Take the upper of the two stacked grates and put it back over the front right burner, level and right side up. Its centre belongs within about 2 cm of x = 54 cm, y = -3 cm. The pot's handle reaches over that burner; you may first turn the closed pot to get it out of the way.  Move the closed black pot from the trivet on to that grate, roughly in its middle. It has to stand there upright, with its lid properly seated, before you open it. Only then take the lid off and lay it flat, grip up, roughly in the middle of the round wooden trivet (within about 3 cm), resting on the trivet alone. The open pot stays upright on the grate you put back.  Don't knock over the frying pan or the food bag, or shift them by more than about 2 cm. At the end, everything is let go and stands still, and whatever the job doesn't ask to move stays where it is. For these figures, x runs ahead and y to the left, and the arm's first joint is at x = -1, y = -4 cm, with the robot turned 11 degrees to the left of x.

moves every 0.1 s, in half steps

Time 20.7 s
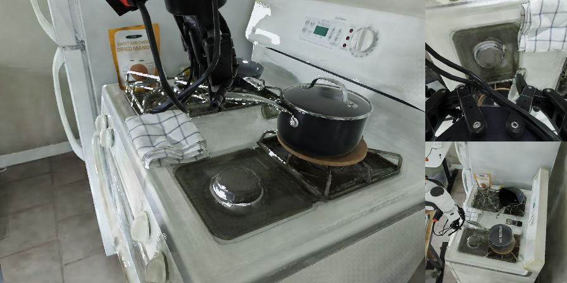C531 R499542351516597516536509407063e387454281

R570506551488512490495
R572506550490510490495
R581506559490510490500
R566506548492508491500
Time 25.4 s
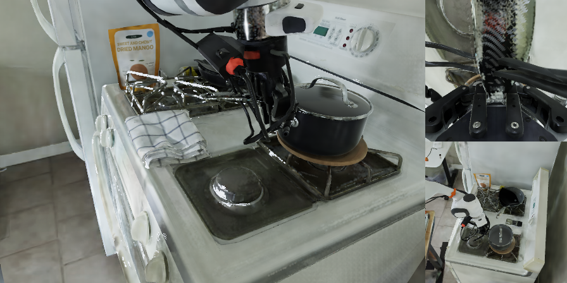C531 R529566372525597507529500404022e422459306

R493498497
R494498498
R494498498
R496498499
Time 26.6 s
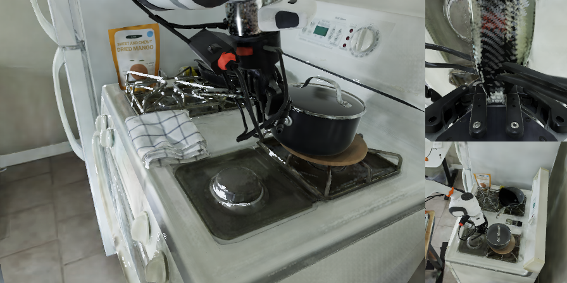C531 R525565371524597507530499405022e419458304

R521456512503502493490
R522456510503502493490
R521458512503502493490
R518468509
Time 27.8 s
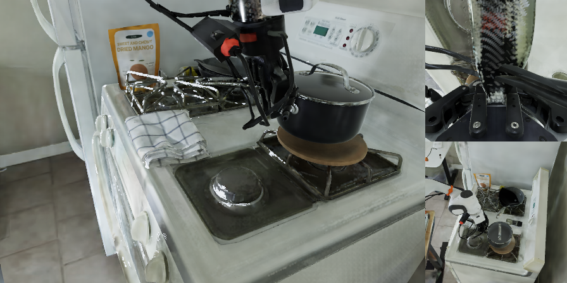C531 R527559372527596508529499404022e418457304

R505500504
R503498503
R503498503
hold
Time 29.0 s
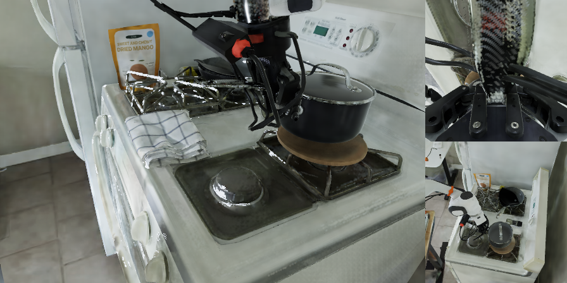C531 R529559370526596509538498408022e418458303

R528496461504452501490
R533496462504448501490
R539496464506446499490
R539498470506446499490
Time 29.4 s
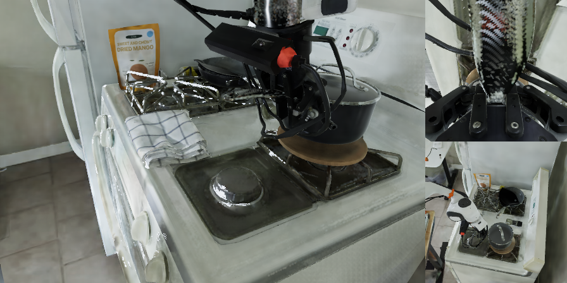C531 R534559363523596515560498420022e420458302

R540498476504446501490
R535500482504452501490
R533500488505456504490
R530500491505460504490
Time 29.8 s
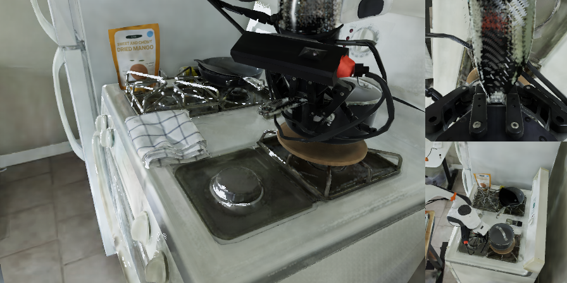C531 R540559359520596519577497436022e423459302

R531498494506462505490
R529504495507464503490
R528510497507466503490
R517510501507476503490
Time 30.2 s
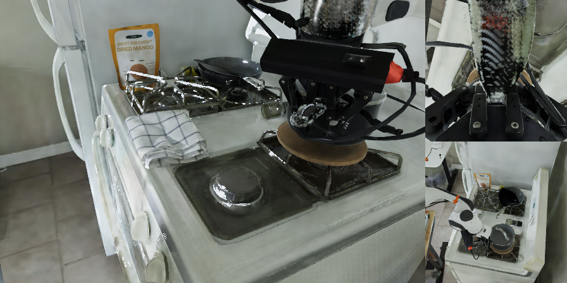C531 R545559356516596521586496449022e427461302

R508516506508484506490
R500518510508492506490
R496518512509494505490
R494516511509496505490
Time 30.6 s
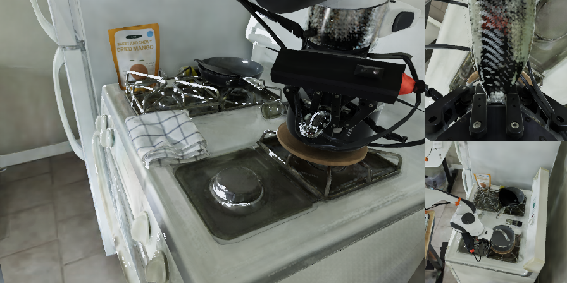C531 R546562356515597521588497453022e430462303

R494514511509496505490
R496514512507498503490
R496514512509498502490
R497514510509498502490
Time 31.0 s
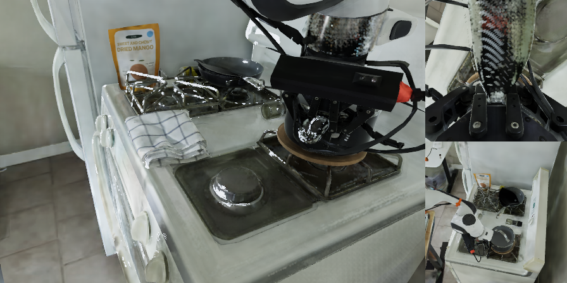C531 R545565356513597521588498453022e431463304

R498510512509498502490
R496508512509498502490
R496508512509498502490
R496508512509498502490
R496508512509498502490
R496508512509498502490
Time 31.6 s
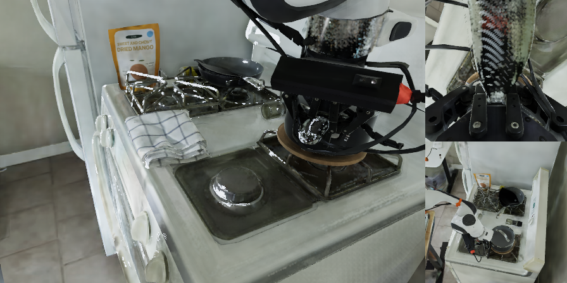C531 R545565356513597522588498453022e431463304

R495508509506498502490
R496504505
R496502502
hold
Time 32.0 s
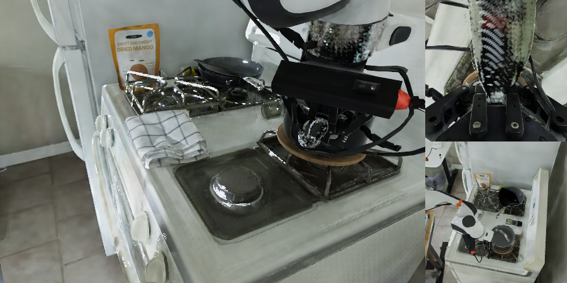C531 R545566357513596524589500454022e432463304

hold
hold
hold
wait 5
R497500497500500500532
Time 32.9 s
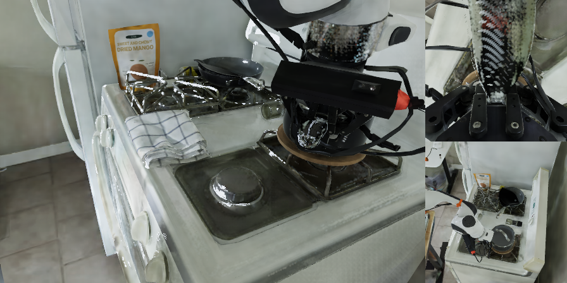C531 R545566357513596524589500454022e431463304

R497500497500500500532
R497500497500500500531
R495506496499500502524
R494518495497500503516
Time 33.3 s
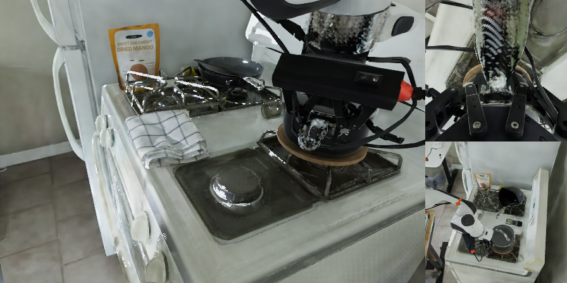C531 R546563358514596525589499454049e431462303

R492524494497500503507
R494522495
R498516496
R501510498
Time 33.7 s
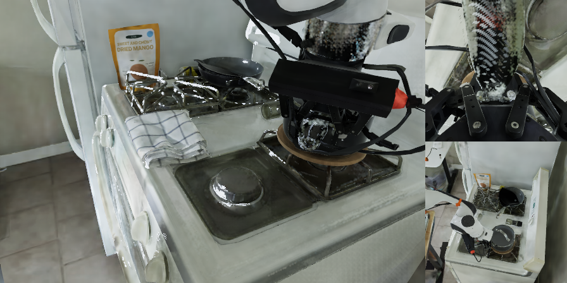C531 R544565357513596525589500454053e431463303

R504504498
R504502498
R506498499
R506498499
R502480494
R499462492
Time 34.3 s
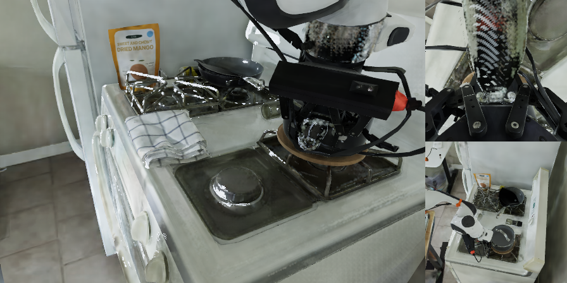C531 R545565357513596525589500454053e431462303

R492424481
R483390471
R458380485496500505500
R438384504493502505500
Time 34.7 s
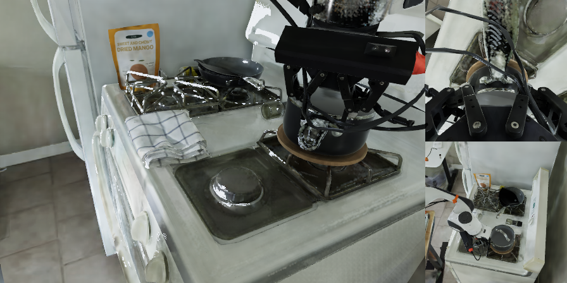C531 R544552356514596525589500454053e426460301

R424426534492506507500
R419466556492508507500
R418498567491508508500
R435512546492508507500
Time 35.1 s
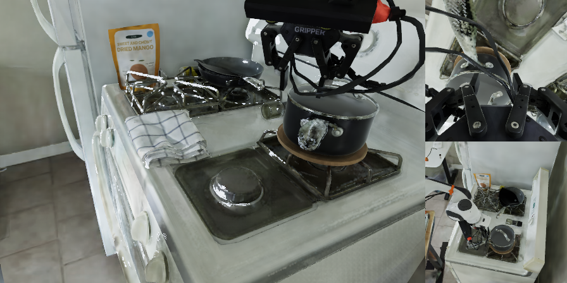C531 R535546365512596523589500453053e420458301

R438514542492508507500
R438510542491510505500
R432508553491510505500
R443502539492508504500
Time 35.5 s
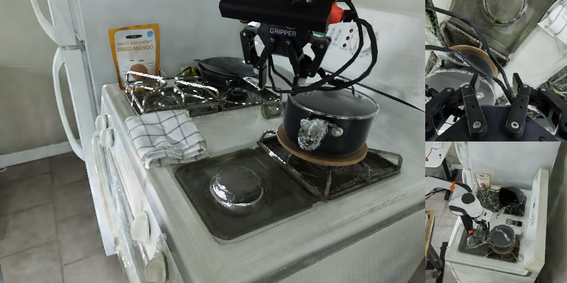C531 R527548373510597521588501452053e419458302

R441502542492508504500
R438504542492510504500
R430506552491512505500
R442504538492510504500
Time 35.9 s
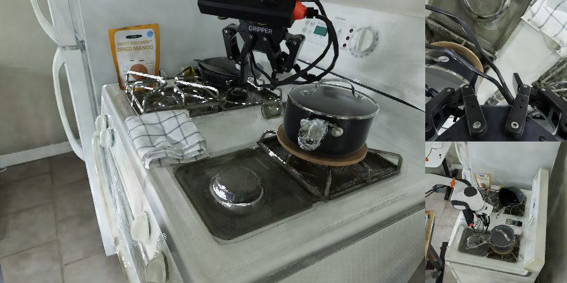C531 R520550382509598518586502450053e418458304

R442504541492508504500
R441506542490510502500
R434508550489510504500
R447506537491508505500
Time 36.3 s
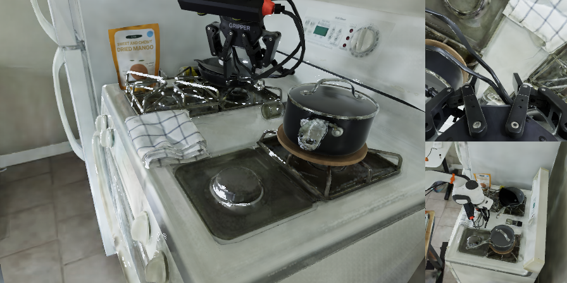C531 R512551391508598516585501448053e417458306

R446508541491508505500
R448510546489510504500
R444512557489512504500
R455508546490510502500
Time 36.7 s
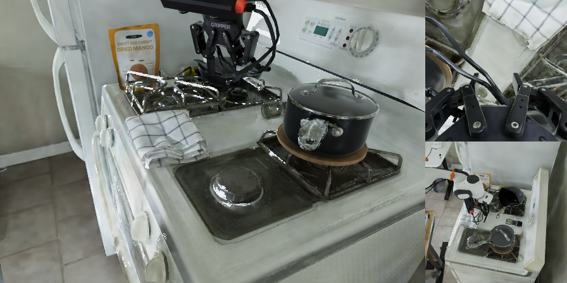C531 R503552399507599514584502446053e417458308

R457508550491510505500
R456508552491510505500
R450508562489510504500
R461506548490508502500
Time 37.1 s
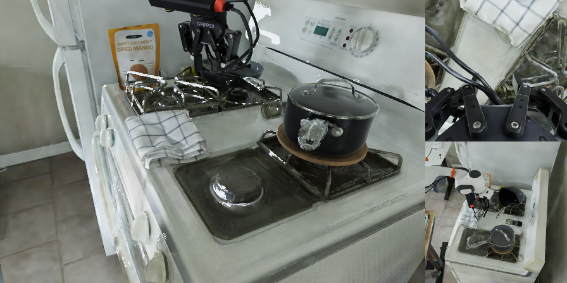C531 R496554407505599511583502444053e417459311

R459506551489508504500
R457508553489510504500
R450508562489512504500
R463506550490510502500
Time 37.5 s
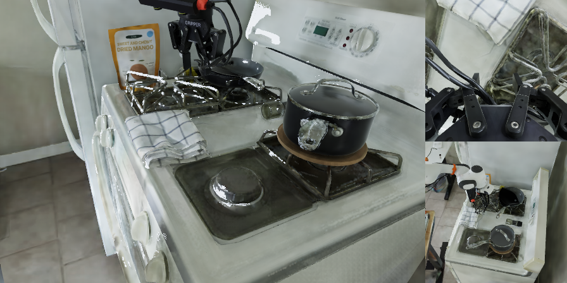C531 R489555416504600509582502443053e418461315

R460508553490510502500
R458508556489510504500
R452508564489510504500
R463506550490508502500
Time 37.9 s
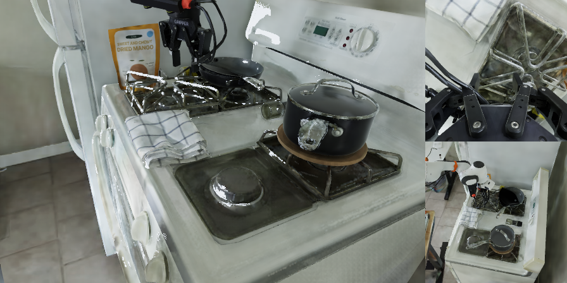C531 R481557424502600507581503441053e420463320

R460508553489510501500
R459510554489510501500
R452510564488510503500
R463508550490508502500
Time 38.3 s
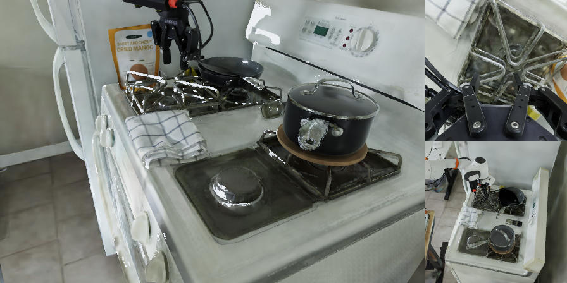C531 R474558433500600504580503440053e421466325

R467510548492508501500
R475512541493508499500
R474512538491508498500
R475510534491508498500
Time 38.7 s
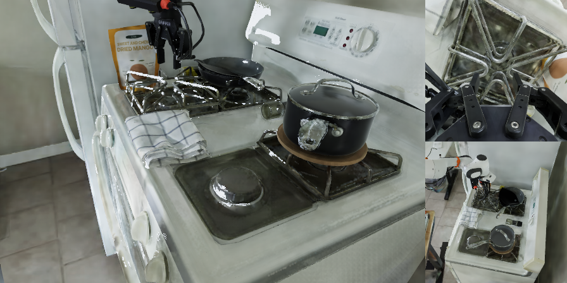C531 R469560440499600504579503439053e422469330

R477508528491508498500
R484506520493506499500
R490504515493506499500
R493502512493506499500
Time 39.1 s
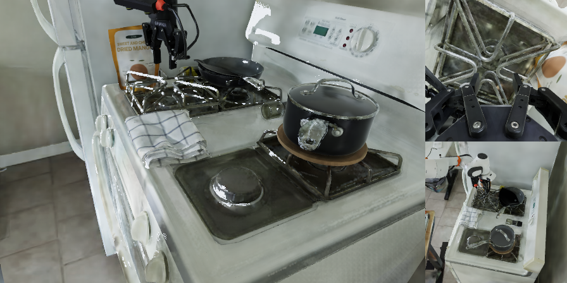C531 R466562444499600503579503438053e422471333

R491502511494506498500
R488504511494506498500
R487504510493506497500
R491504508493506497500
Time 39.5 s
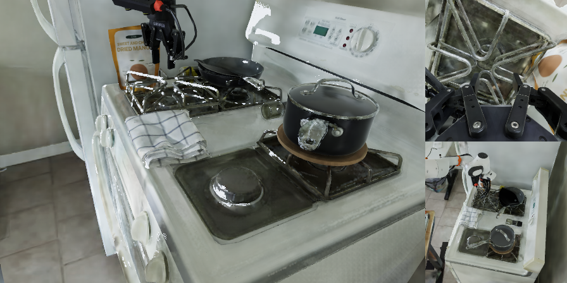C531 R465562446499600503579503438053e422472334

R495502503493506497500
R498500499494506498500
R500498497494506498500
R501498496494506498500
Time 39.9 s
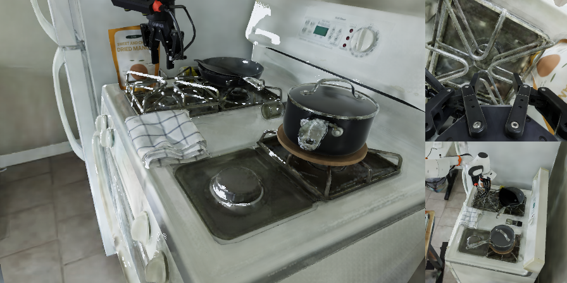C531 R464563446499600503578502438053e422473335

R501498496494506498500
R500498497494504498500
hold
hold
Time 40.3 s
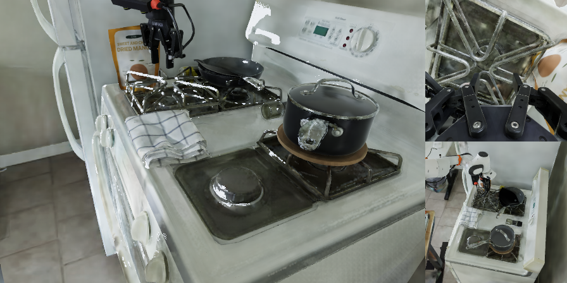C531 R464562446500600500577500436053e422473336

hold
hold
hold
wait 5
R500518497
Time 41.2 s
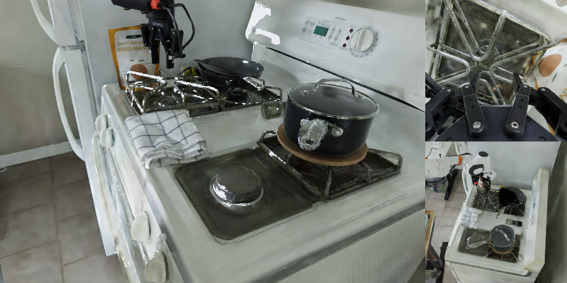C531 R464563446500600500577500436053e422474336

R500538497
R500554497
R500564500
R502562501
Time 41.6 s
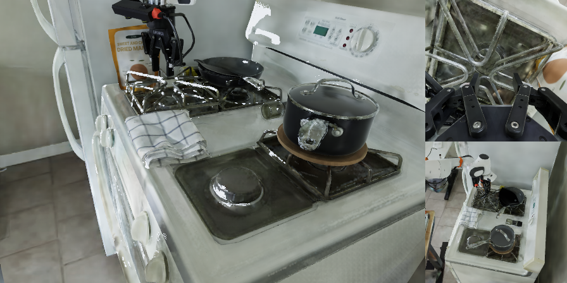C531 R464569446499600498577499436053e423475338

R500554503
R500536503
R499520502
R500508500504500498460
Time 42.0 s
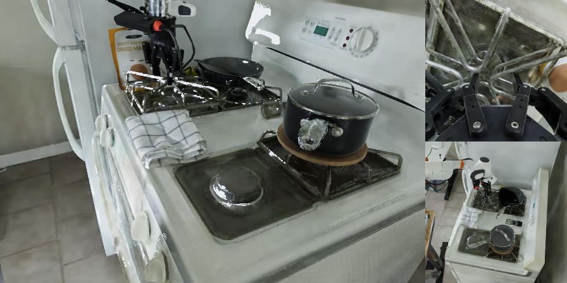C531 R464574446499600498577499436052e424477339

R500504500504500498460
R500502500504500498460
R500502500504500498460
R500502497504500498468
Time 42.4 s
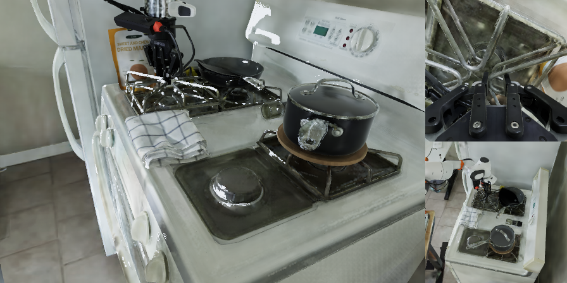C531 R464575447500600499577500436019e424477339

R499500494503500500477
R499498494501500498485
R499498494500500500487
R499498494500500500487
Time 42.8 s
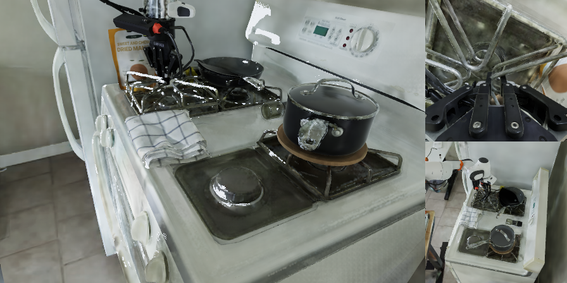C531 R464575446500600500577500437013e424476338

R501498496500502500487
R500498497
hold
hold
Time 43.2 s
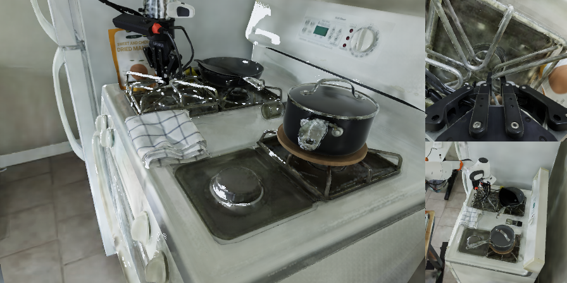C531 R464575446500600500577500437011e423475338

hold
R498484496
R496470492
R491444482
R486422473
R483414471
